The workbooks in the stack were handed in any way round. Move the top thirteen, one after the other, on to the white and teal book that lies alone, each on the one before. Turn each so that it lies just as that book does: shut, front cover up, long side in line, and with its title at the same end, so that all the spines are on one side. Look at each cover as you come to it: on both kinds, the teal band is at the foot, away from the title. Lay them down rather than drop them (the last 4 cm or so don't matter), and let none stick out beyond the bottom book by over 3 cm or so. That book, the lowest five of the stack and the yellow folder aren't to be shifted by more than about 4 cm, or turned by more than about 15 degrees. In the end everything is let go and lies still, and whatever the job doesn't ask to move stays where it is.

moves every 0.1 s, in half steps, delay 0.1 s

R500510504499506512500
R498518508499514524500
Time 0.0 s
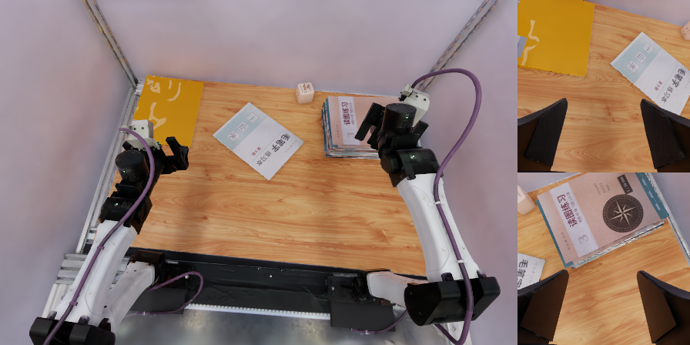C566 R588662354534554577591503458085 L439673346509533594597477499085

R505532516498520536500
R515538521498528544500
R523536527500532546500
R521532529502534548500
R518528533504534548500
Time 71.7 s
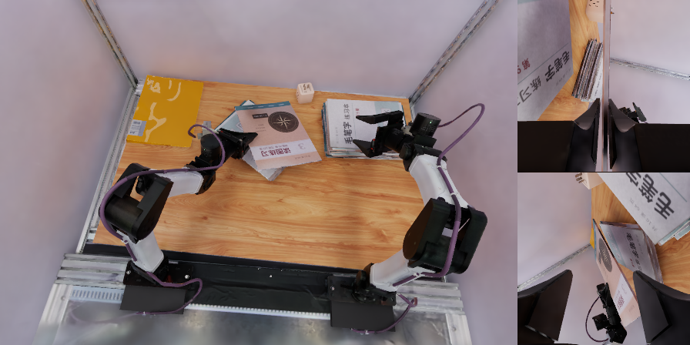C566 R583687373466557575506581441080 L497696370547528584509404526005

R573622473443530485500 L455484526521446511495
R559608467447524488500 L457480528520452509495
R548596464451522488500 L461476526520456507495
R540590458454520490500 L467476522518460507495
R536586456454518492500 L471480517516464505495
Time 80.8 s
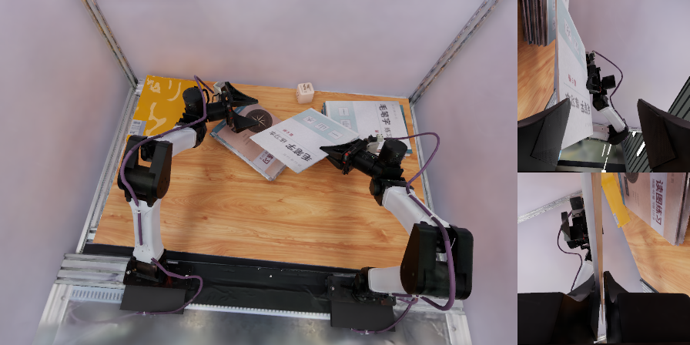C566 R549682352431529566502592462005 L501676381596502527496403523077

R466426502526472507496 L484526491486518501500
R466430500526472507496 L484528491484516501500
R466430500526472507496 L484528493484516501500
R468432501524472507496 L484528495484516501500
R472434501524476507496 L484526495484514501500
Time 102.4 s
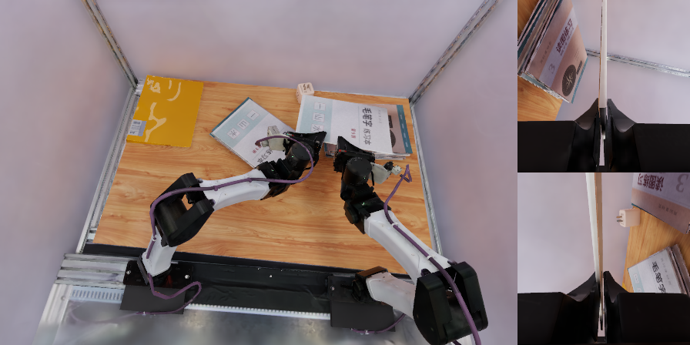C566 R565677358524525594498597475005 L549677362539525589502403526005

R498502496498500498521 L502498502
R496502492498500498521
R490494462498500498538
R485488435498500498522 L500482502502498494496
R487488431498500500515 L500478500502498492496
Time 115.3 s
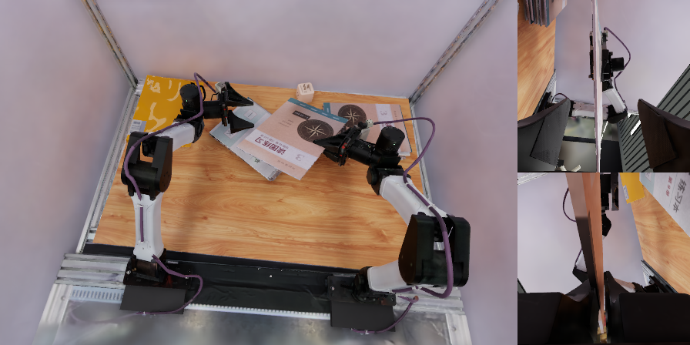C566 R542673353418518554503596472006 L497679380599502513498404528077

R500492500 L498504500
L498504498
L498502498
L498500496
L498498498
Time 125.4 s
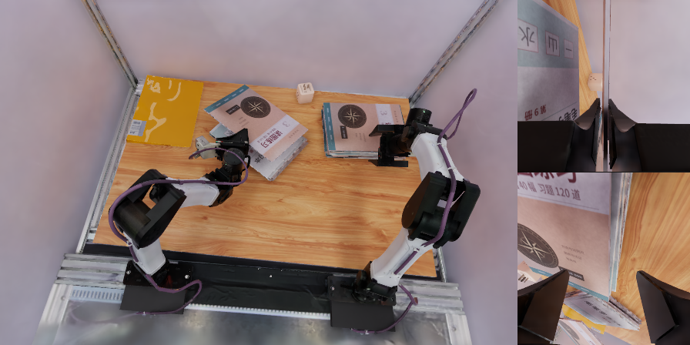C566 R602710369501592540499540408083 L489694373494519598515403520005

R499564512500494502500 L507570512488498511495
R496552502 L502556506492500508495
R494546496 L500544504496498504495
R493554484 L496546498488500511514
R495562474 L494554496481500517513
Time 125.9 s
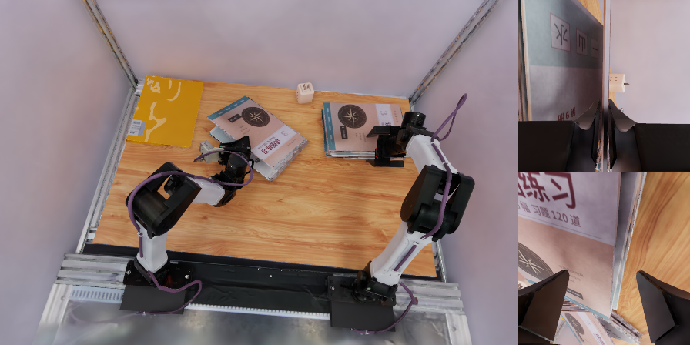C566 R603719372501591542501542409083 L489706374493524597519405525006

R494572456494496502500 L494558494471500525526
R495576442494498502500 L496556496469500527515
R494574414490498502500 L492546492467500529522
R493570390482498503500 L485536487465500530513
R490566368474498505500 L468534465471500525509
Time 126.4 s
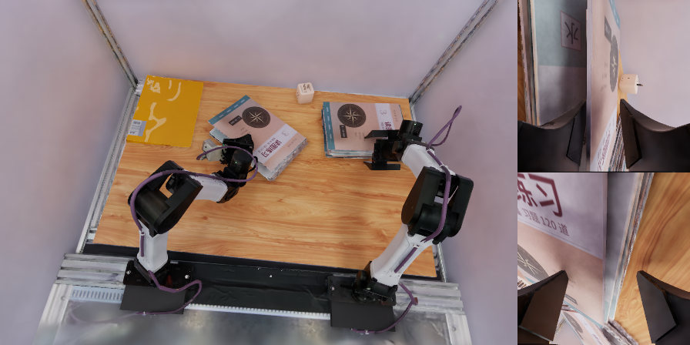C566 R602722372502585553503553415085 L490711375490534594528411535043

R491564350468498505500 L456524450479500519500
R492564366466498506500 L460512454487500513500
R494558366466498506500 L449506442488500511500
R494552366466498506500 L443502436490500510500
R492526376466498506500 L443490434494500506500
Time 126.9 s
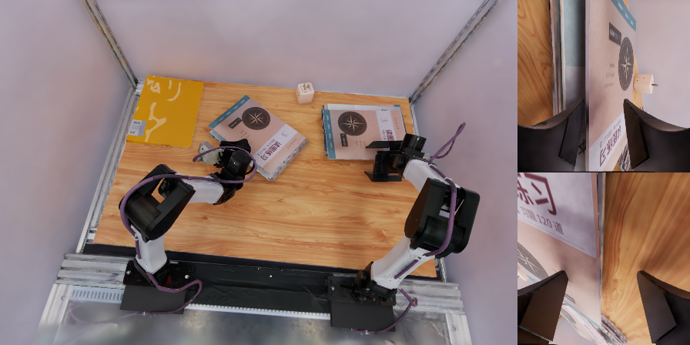C566 R602722361501584554503554416085 L484712368488539591532414540043

R491500392466498506500 L451474444502500500500
R490474416468498505500 L462468458506500496500
R493452434474498505500 L462476458506500496500
R500442464496500504495 L478490465502502498500
R506438492520500501495 L493500472498504498500
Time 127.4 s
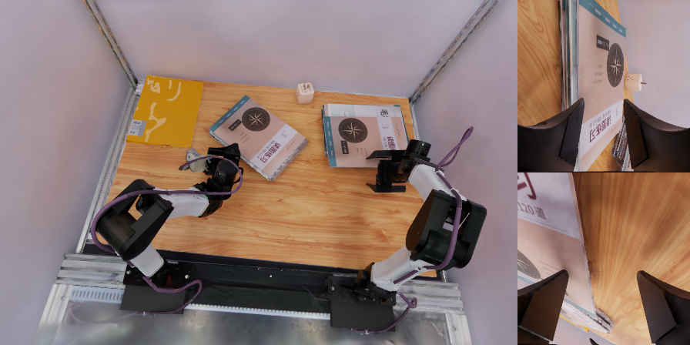C566 R601717351499590543503543410083 L478703361490533594527410534044

R508460510536502502492 L511504477494508498506
R507486520544500504495 L521510477492508498506
R503502532548500506492 L535504474492510498507
R506502544554500506495 L549496474492512496500
R509490558560500503492 L557486477492512496506
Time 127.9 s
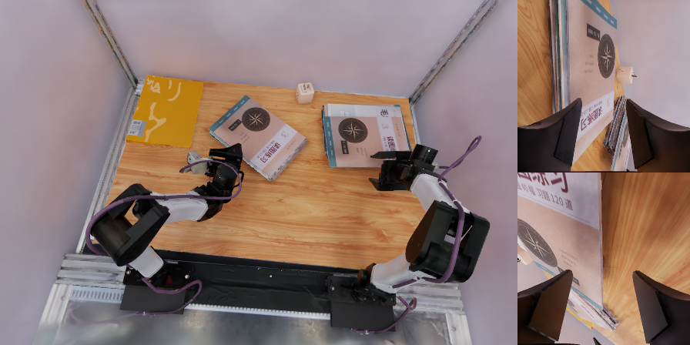C566 R602715353500580561503561421072 L485701359497532595524408531051

R513486563562500503495 L561478479492512496500
R513488563562500503492 L559480479492510496506
R513486561562500503494 L557484477492510498500
R510480542562500503460 L555486478492510500506
R507472524564498503460 L555488480492508500500
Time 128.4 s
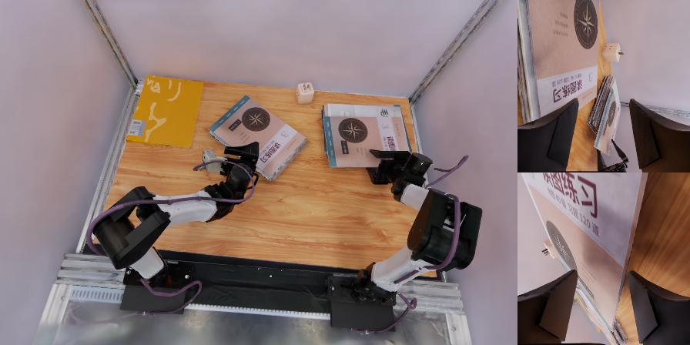C566 R603718363500560580502580440057 L498694356507530595519406528058

R506464506556498501460 L555492482492508502506
R506456500550498500471 L553496482490508502500
R506454496534500500476 L553506482490508504506
R503478484516500501483 L553514482488506507500
R497498476496500504491 L555514482490508508505
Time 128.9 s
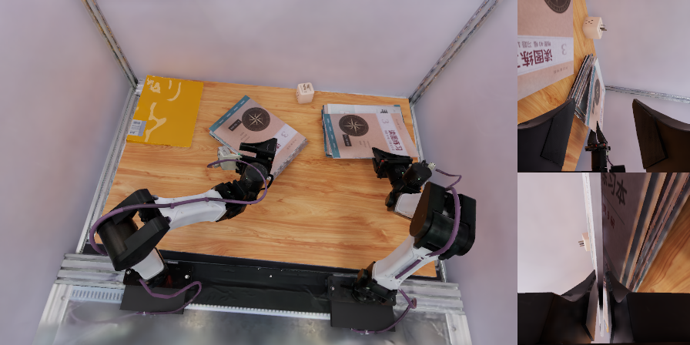C566 R604707368499528596502596472006 L513684353517526595511404525067

R497502472486500505494 L555512484490508508500
R497480478486500503494 L553508484490508506506
R499462486488500503494 L553508486490506506500
R487460485490512502495 L557508483492508506506
R477460485492526502495 L559510483492508506500
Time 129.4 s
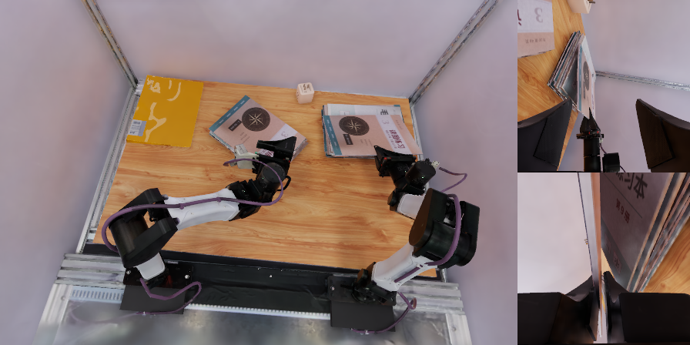C566 R604703367499532595501595468006 L527678351525524594507403523074

R457458478496530500495 L551516486492508508506
R437450473500528500495 L544516488492508508500
R443446475506524498495 L534520490492506510500
R451436478510526498495 L530522491492508510500
R455432480512526497495 L532522489492508508500
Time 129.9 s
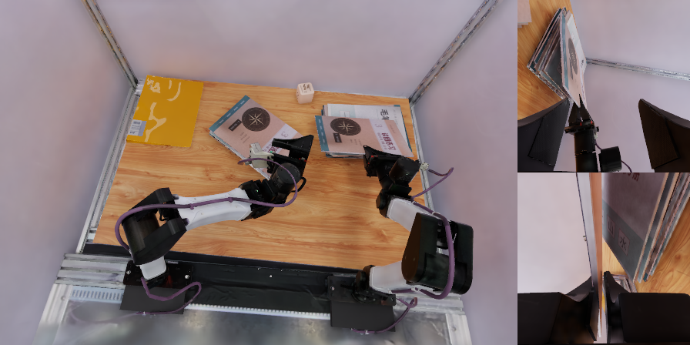C566 R590698363509537592500593462006 L537673349530521593503402522080

R457434478512526497495 L530524489492510508500
R453430478516522497495 L530526489492510508500
R453432480516522499495 L528526491492510508500
R455434480516522499495 L526524491492510508500
R471444485514520501495 L522526491492510508500
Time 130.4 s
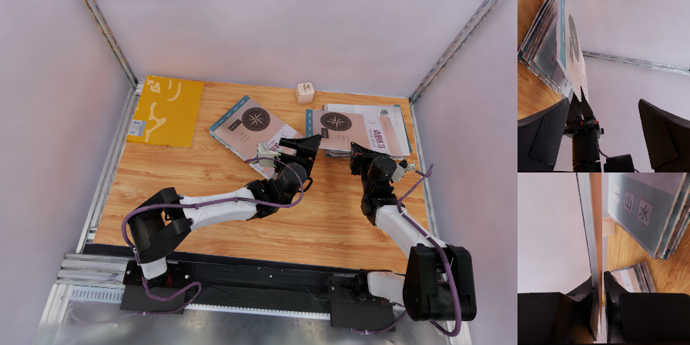C566 R575689360516535592501594465006 L542671348534520592501402521080

R479442489516518501495 L518526491492510508500
R490438494518518503495 L516528493492510508500
R488432499520516503495 L514530493494508508500
R484426501522512503495 L514528493494508508500
R486422505524512505495 L512528495494506508500
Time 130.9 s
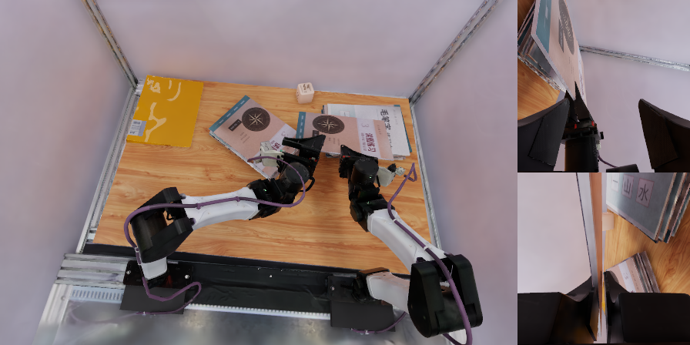C566 R569688357521536591503593463006 L544671347537520591500402522080

R496426508524512505495 L510526496494506508500
R498430508522510507495 L510524496494506508500
R498432508522508507495 L510524496494506508500
R496432506522508507495 L510524496496506508500
R492430506522506507495 L508524496496506508500
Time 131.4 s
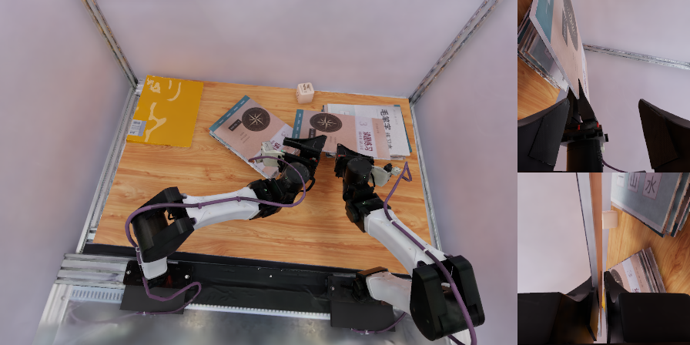C566 R566686357523534591503593465006 L545671347538520590500402522080

R490430506522506507495 L508524496496506508500
R496430508522506509495 L506520496496504506500
R500434508522506509495 L504518498496504506500
R506436508522508509495 L502516498496502506500
R506438508520508507495 L500514498496502506500
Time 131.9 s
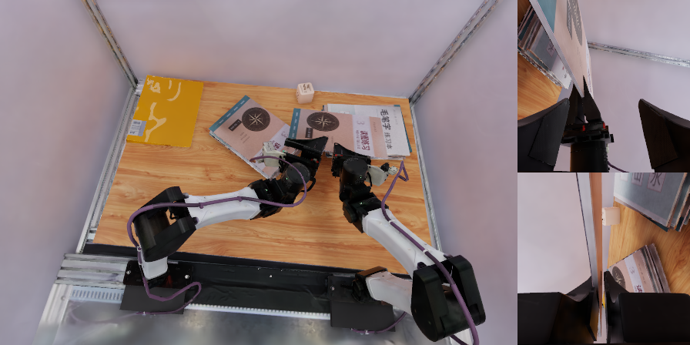C566 R564685357523533592503594465006 L546673347540521589501403523080

R506440508520506507495 L498510500
R504440508520506509495 L498508500
R504444508520504509495 L498504500
R504456506516504507495
R502472506512502503495
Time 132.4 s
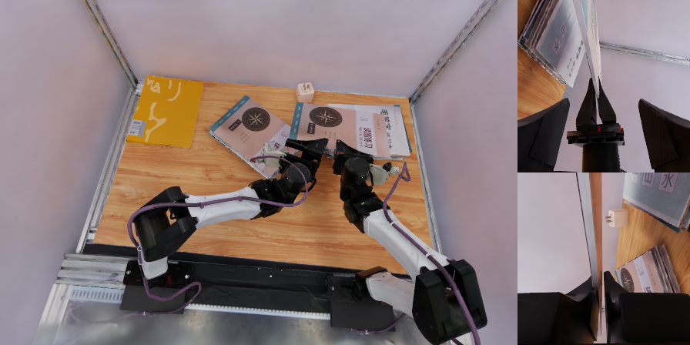C566 R565680357524528593501596471006 L546674346540524589504403524080

R500488504
hold
hold
R498508500
R498510500
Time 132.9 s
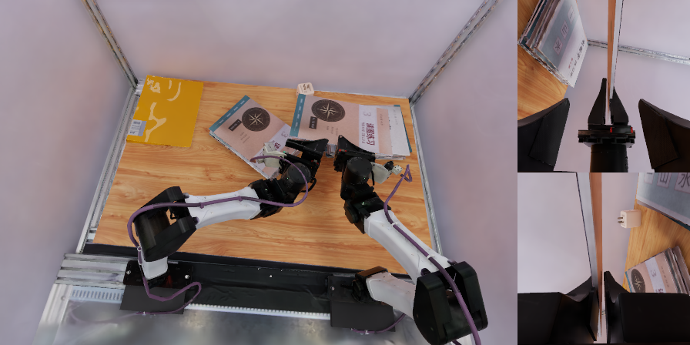C566 R565676358525524594499597476006 L546674346540524588504403525080

R500510500
R500510498
R498510498
R500508498
R500510498
R500508498
R500508500
R500508500
R500508498
R498508498
R498508498
R500508500
R500508500 L505500526
R500508500 L510502552498500498500
R498506498 L517506569
R498504498 L515522577
R498504498 L511530560494502506485
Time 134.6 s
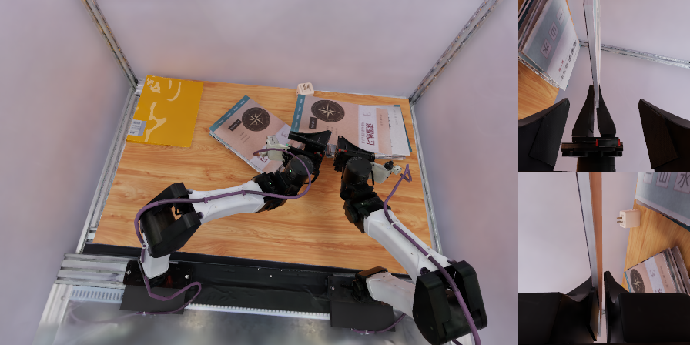C566 R565677358525524594499597475006 L548671355539521590499403523080

L510532536494504508485
L509526514496506508460
L506522504496506506460
L502520502498506506460
L500520502498504506465
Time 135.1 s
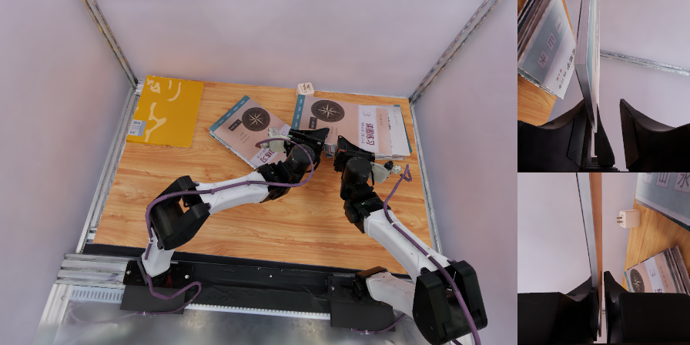C566 R565676358525524594499597475006 L549674359539523589501403525025

L500514504498504506475
R500506498 L498504506500502502490
R500508498 L498502506502502502495
R500508498 L498502506502502502495
R500508498 L498502506502500502495
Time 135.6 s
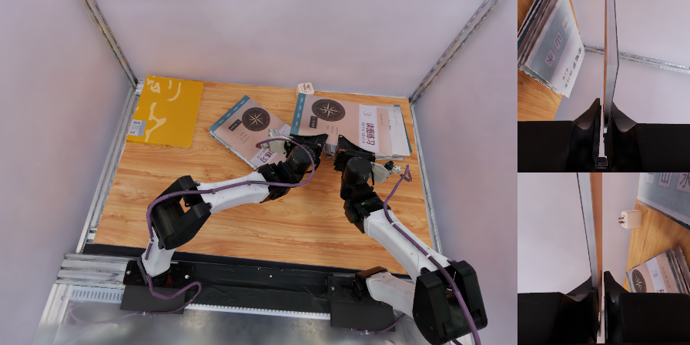C566 R565676358525523594498597476006 L550675359540525588503403526006

R500506494496500498520 L498502504
R498506490496500498520 L498502504
R492498462496500498538 L498502504
R485490435496500498522 L500492498
R491488432498502498515 L504482494502500492495
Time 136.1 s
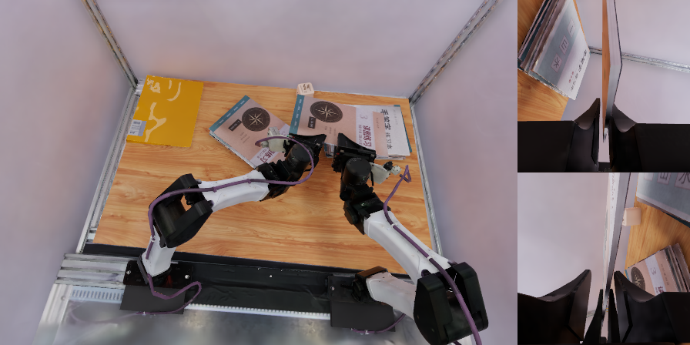C566 R562675355522524595499597476044 L549678360540527588507404526005

R499490424496506498516 L490480494504512490495
R505504424492510498515 L472480497503524488495
R505518438490510496511 L472480497506524490495
R512536459480506497500 L450472506506524490495
R523558483470502497500 L441448513511522485495
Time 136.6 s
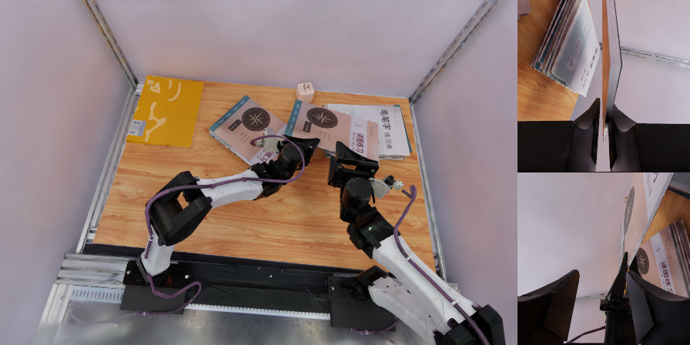C566 R558668343518520596499598480059 L545685361544531584511405529005

R522576491460496498500 L428442511511526483495
R516558493468494499500 L446438506513522483495
R520546499470494501507 L448444508513522483495
R526538505472494505507 L448454502513524485495
R540536510470496505505 L438464501511528487495
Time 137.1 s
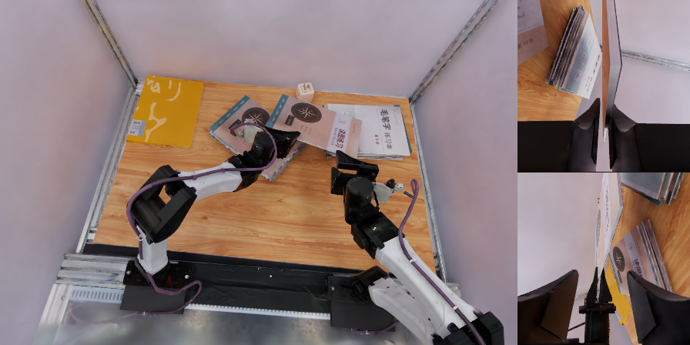C566 R561678340516536592502593463063 L531686367551530581512405529005

R528526507476496505500 L454460496511524487495
R524530509474492503505 L448454504513522487495
R527532511472492503505 L448454502513522487495
R543536518470494503500 L436458503513526487495
R533528513476494503500 L452458496514524489495
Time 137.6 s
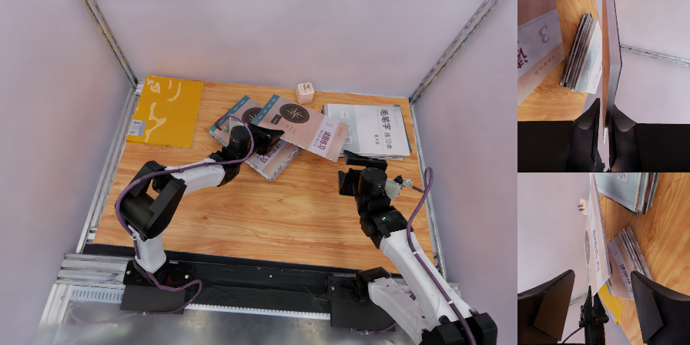C566 R570685343515551585499586448070 L517690371559531574513405529005

R527528513476492503500 L446460502514522489495
R529530517474492503500 L448464498514526491495
R541534524470494503500 L440468499514528491495
R535528518476496503505 L456468492512526491495
R533528517474494503508 L450476496512524491495
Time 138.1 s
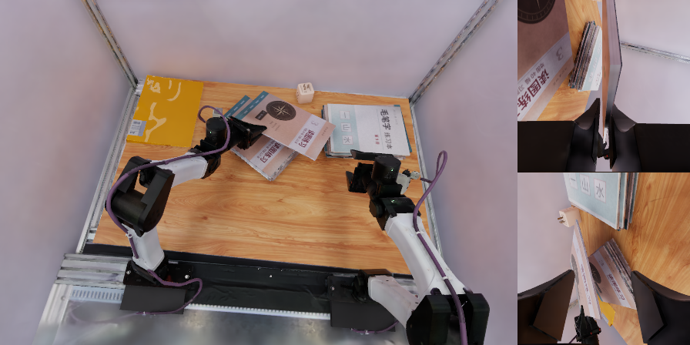C566 R576692346512563577498578437071 L504691376564530571514405528005

R533528519474492503507 L450482496510524494495
R545532528470494503500 L440492499508528494495
R537530522474496503500 L452498498506524496495
R539538522468494505505 L452504504506522496495
R543542526464494506505 L460506506504524496495
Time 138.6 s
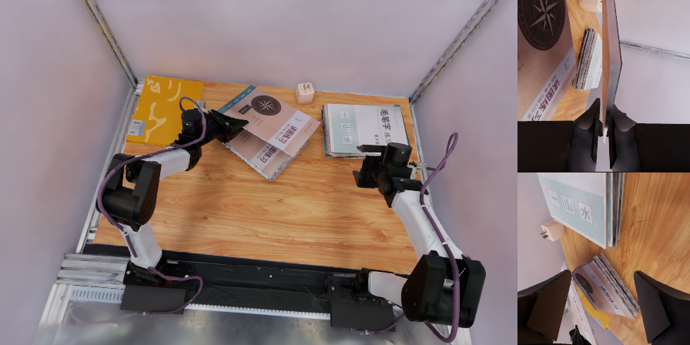C566 R583698351509574567498567426078 L489691380568527568513404525005

R549542532464494506500 L466500506506526496495
R554548534462494506500 L474488507508524496495
R549548528460494508500 L476486507508520496495
R545540528462494508500 L488488501504520496495
R541532524466496508500 L500492494502518496495
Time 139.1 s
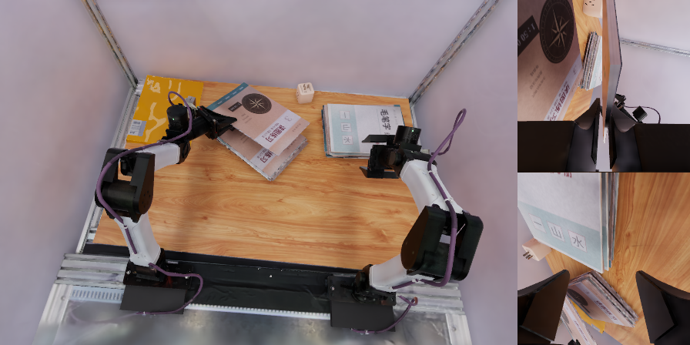C566 R593705360505585552499552415082 L481692384572525565514403522005

R531526513468496505500 L506496490500516498495
R524520507472496505500 L509496488498512498495
R522518503476498505500 L509494488498512498495
R520518497478500505500 L510494490498510496495
R518516495480502505500 L510492490498510496495
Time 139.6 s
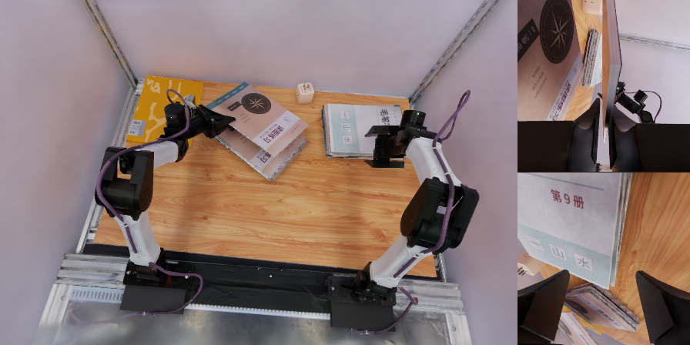C566 R598709367502591542501542409082 L480692384574525562515403521005

R518512495484502505500 L508494492500508496495
R516508497486502503500 L506496494498506498495
R518508499486502503500 L502500496
R518508501486502503500
R516510497488502503500
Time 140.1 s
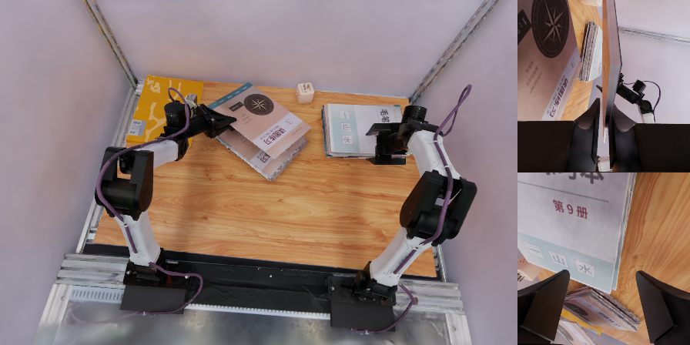C566 R600709370501593538502538407082 L482691383577524559514403520005

R514510489488504503500
R511510483490504502500
R509506486490504502500
R509506488492504502500
R511506487492504502500
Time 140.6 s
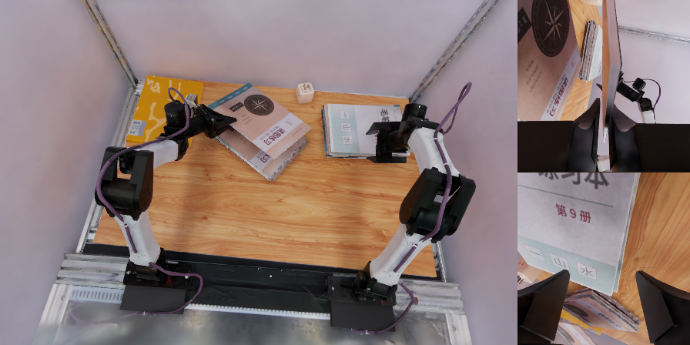C566 R600710370501593536502536407082 L482691383577524559514403521005

R510506490494504502500
R506504492494504502500
R502502496
hold
hold
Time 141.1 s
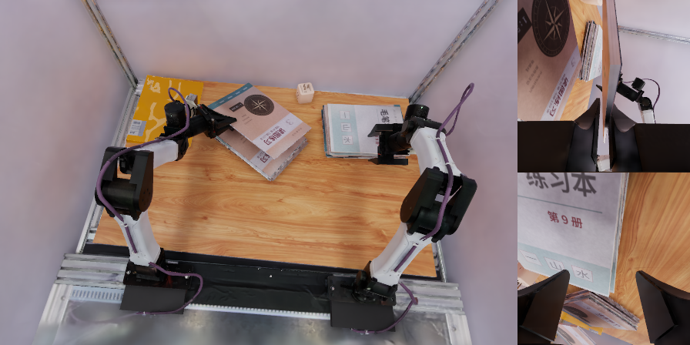C566 R601711369500594533500533406082 L482691383577524559514403521005

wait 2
R504524506 L502524502496498504495
R510548510502506500500 L506548502492496508495
R510560510 L508568502488496511495
R508564506 L508576502489498513495
R506556502 L504574498491500512495
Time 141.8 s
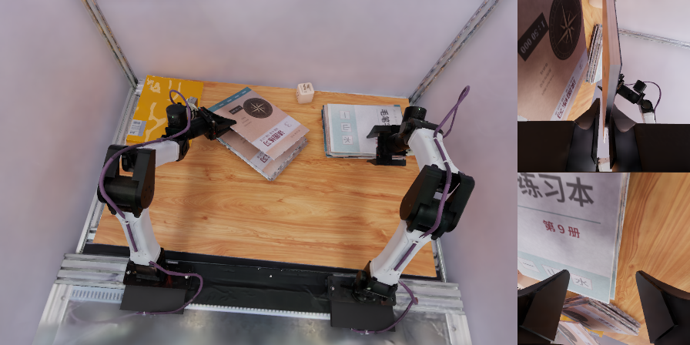C566 R602717369500595532499532405082 L481699384575529559517405526005

R504546504 L502570492492500510495
R504546498 L504556492491502514514
R503550488 L504558490481500517513
R503560470 L504562490471500521526
R500578448 L506558490471500525515
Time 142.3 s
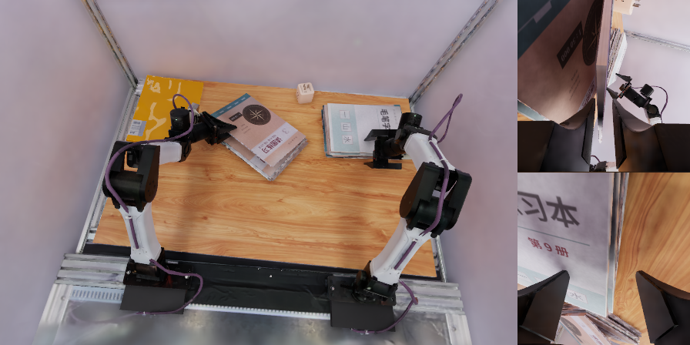C566 R602721371499593537499537407082 L480707384573537557523408531021

R500574422492502498500 L505542486471502525522
R500570402484502497500 L503532478469502525513
R499566380476502499500 L488530456475502521509
R498564360470502499500 L473528439481502517500
R495558350466502500500 L458516422486502511500
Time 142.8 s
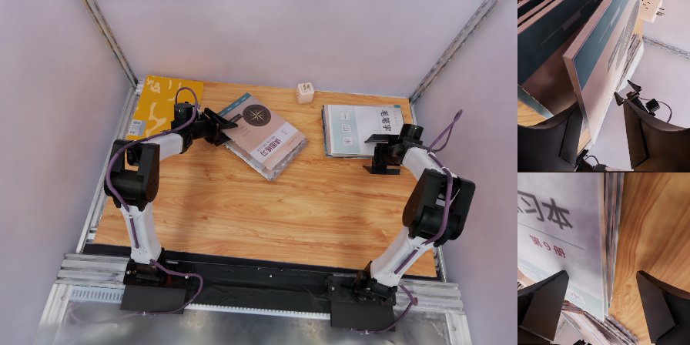C566 R602723367500588548498548412084 L479711383569551552532415542043

R493552348466500500500 L450496410492502508500
R492526372466500500500 L451472424502502502500
R491500398466498500500 L463456438510504496500
R490474420468498499500 L477458443512508491500
R493450438476498499500 L484464445512508489500
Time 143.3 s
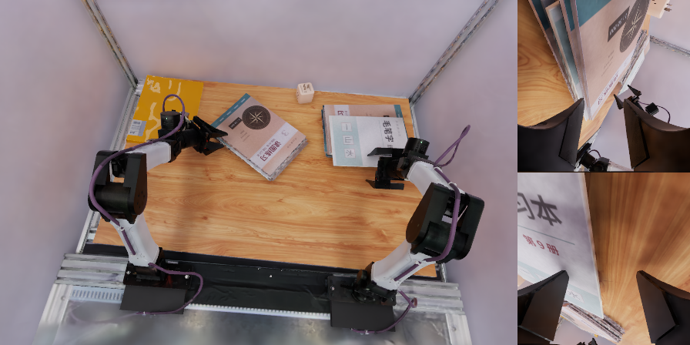C566 R602722353499591541496541409084 L470707374567551554531415542043

R498442464500498496500 L498470458512502491500
R504436496526498493500 L509474472510496494500
R507454520544498492492 L529476477508490494506
R505482532554498494492 L541480476506486494506
R506498546560498495490 L559480469504484496508
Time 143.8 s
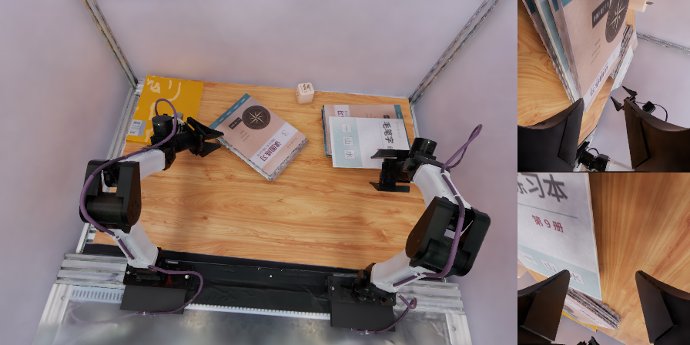C566 R602715349501590544497544410079 L470702371568544558526411537047

R507496558566498495495 L571476469504482498500
R511478572572498495492 L573472471504480498506
R512466582578500493494 L571472471504478498500
R512466582578500493491 L567476471502478498506
R509472578576500495495 L565480473500478498500
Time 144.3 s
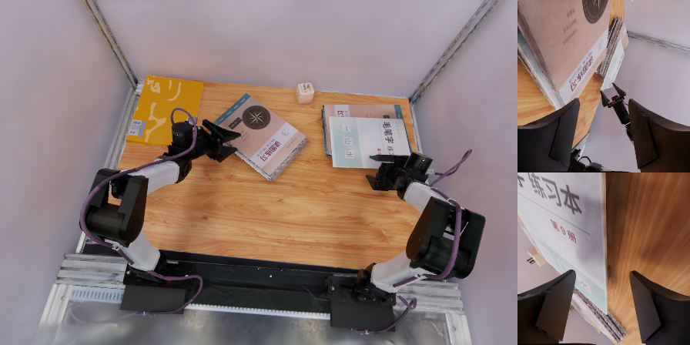C566 R603719358502570572497572430065 L487696365566540564522409534056

R509468558572498495460 L563480473500476500506
R506456540574498493460 L563480473502476500500
R505444520566498493460 L561480473502476500505
R500454502550498494472 L559478473502476500500
R502454498536500496476 L557476477504476500505
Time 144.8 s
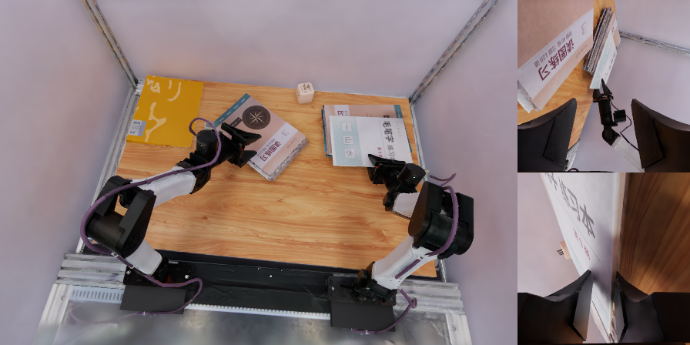C566 R603717365502541591499591459019 L503691360562538569518408534064

R500466490520500499482 L559470479506476500500
R495480482504502500488 L561460483506476498506
R493486480492502502493 L563456487508476498500
R493474482488502503494 L561462487506476498506
R493462488488502503495 L559474485502476502500
